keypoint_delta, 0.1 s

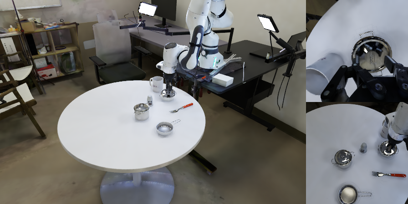R 104 731 1295, 0 99 17, 12 17 -98, 60. Camera 799, 0 54 84, 100 0 0

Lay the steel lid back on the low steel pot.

R500480505501505485500498493
